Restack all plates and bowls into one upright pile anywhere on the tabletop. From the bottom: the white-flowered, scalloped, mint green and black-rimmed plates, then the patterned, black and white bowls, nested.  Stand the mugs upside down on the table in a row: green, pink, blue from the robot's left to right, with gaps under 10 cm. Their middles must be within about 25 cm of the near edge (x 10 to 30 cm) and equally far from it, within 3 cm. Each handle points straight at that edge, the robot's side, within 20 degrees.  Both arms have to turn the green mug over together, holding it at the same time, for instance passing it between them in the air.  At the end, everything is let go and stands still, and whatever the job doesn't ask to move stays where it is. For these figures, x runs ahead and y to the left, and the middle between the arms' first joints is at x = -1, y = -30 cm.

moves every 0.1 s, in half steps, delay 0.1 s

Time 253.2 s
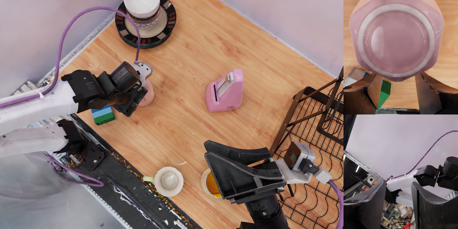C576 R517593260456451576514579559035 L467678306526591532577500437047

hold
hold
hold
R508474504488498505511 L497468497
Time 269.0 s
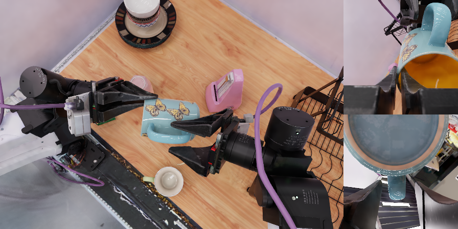C576 R500604268415534541488563423046 L493607284595481476491559420005

R499494493
R499494493
R499494496503502500460
R500498500502500499460
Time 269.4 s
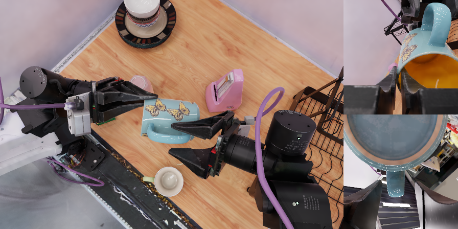C576 R500603267416533543487564424036 L493607284595481476491559420005

R500502503500500500464
R498504501500500500483
R498504501500500500483
R498504501500500500483
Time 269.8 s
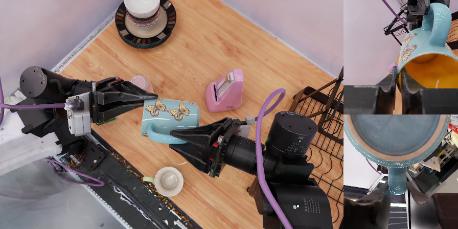C576 R500603267416533543486564424017 L493607284595482476491559420005

R500504500
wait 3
L499500498500500500532
L499500498500500500532
L499500498500500500527
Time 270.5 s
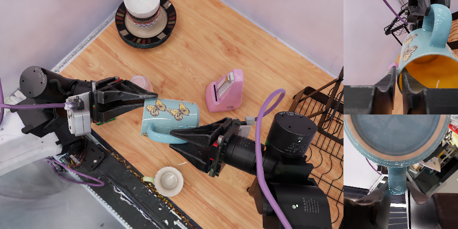C576 R500605267416534543486563424017 L493606284595480477493560420034

R500490500 L502512496
R500490500 L502512496
R500490500 L503512497
R500490500 L503512497
R500490500 L473508499
R500490500 L443504501
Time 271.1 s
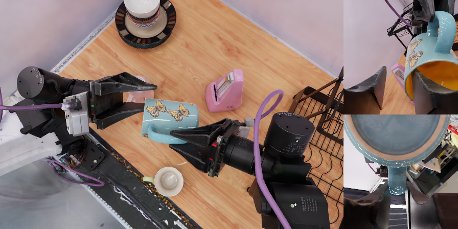C576 R500605267416534543486563423017 L493606284595480477493560420036

R500490500 L430504501497502505500
R512494498504496489490 L425508510495496507500
R524502498502496475490 L431518524492490509500
R528500500505496472490 L448536531483492514500
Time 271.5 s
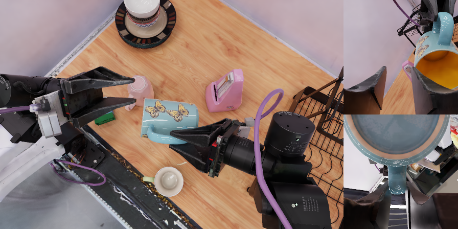C576 R500605267417537541489562422017 L480600288596477484504565424036

R524514498508494462490 L458544543480486514500
R520534496507494455490 L469542547481482511500
R507556502505494449490 L471538558482474510500
R501570510505494446490 L473540574481468508500
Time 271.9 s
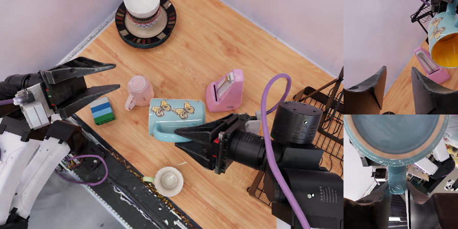C576 R504607269425551541503565424017 L473600296598478499514566426036

R488576510506492445490 L483542558480478507500
R485574513506492445490 L494542536478490505500
R488570520509494443490 L501540523478496505500
R495568525512496443490 L502540522478498505500
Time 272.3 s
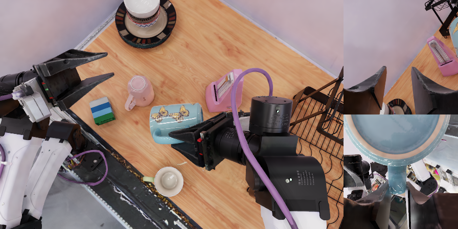C576 R500620269437569536523560423017 L471600300597479508520566428036

R496566529514496442490 L502540522478498505500
R498566533512496443490 L501536517480498504500
R500566534514498442490 L501534517480500504500
R501564536514498442490 L502530514484500503500
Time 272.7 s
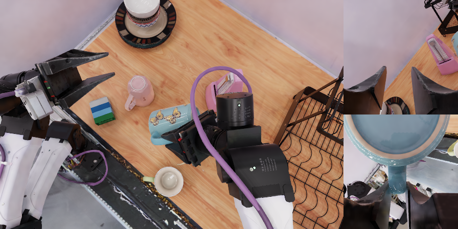C576 R496631271455583534541553426017 L471602301598480509520564425036

R504564536515500440490 L502524512487500500500
R505562540517500439490 L499516508490500501500
R507560546517500439490 L499508506
R508556550520500439490
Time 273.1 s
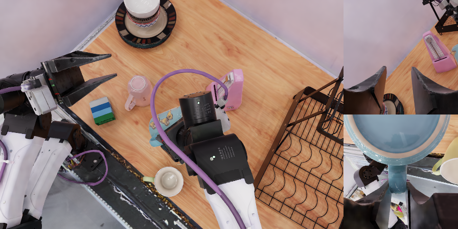C576 R493641271472591531555542428017 L471605303598481510519560422036

R508554553521500438490
R511554551521500438490 L500496497
R512552552521500435490 L500496497
R515550552521502435490 L500496497
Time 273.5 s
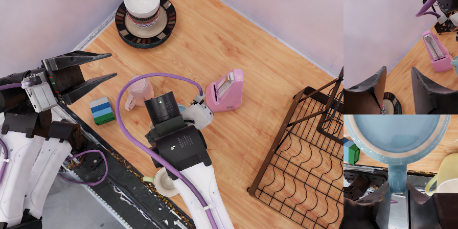C576 R489653274493595532568528432017 L471606303598482511520558421036

R524528548522504448490 L500496497
R530522542521506451490
R535516539521506454490
R534516537523506452490
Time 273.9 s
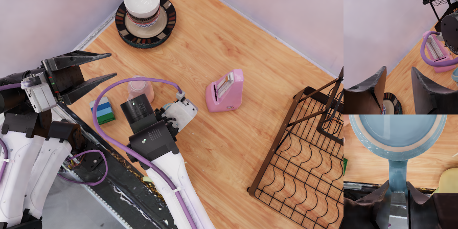C576 R487661276509594534574516435017 L471605303598481511520558421036

R533510533521506459490
R533508527518504462490
R537506526517506465490
R540510526516506463490
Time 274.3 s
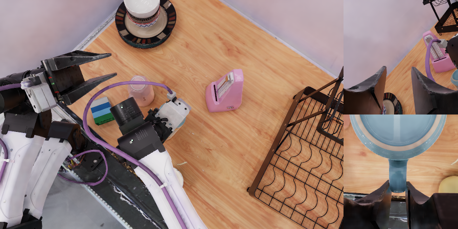C576 R486665278519591537577509437017 L471605303598481511520559421036

R539512525515506464490
R539516522513506463490
R539518519512506464490
R543518517510506465490
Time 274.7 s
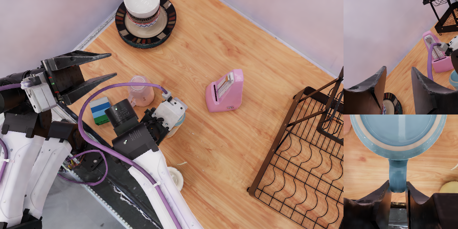C576 R486667279525588540578506438017 L471605303598481511520559421036

R543516514508506470490
R543512514508508472490
R543510511507508474490
R542510509505508475490
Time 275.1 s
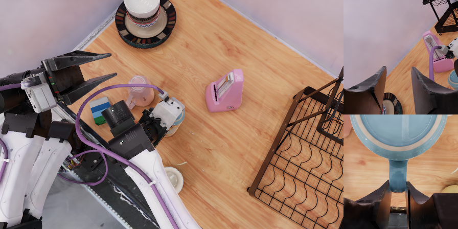C576 R486667280528587541578504438017 L471605303598481510520559421036

R542508509506508476490
R540508508506506476490
R539506506505506478490
R535504505505506481490
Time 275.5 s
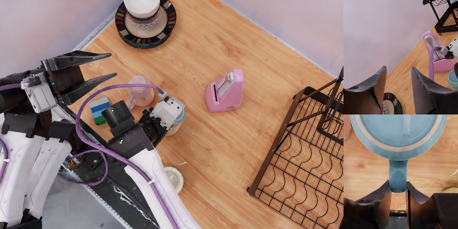C576 R487668280531585542578503438017 L471605303598481510520559421036

R531502503504506483490
R527500501503504487490
R520498499502504490490
R513494500
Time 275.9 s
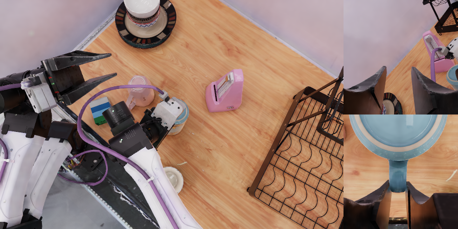C576 R490669281536583542578499437017 L471605303598481510520559421036

R504494499
R503494500
R501494502
R500494503
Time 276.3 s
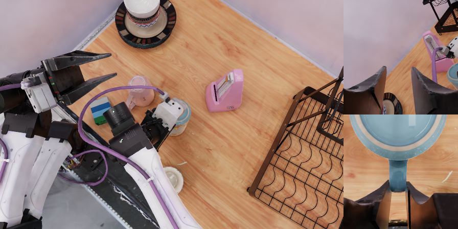C576 R491669280538582542577496437017 L471605303598481510520559421036

R497494503
R497494503
R497494503
R498494501
R497494503
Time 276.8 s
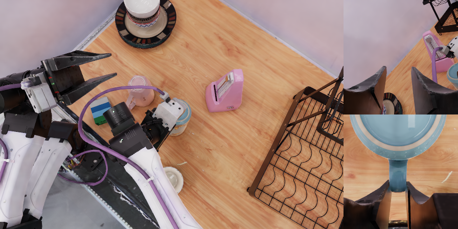C576 R491669280539582542577497436017 L471605303598481510520559422036

R497496503
R497494503
R498496501
R498496501
R498502501
R497508503
R497514503
R498520501
R498524501
R497530500
R495526497
R495524494497498505490
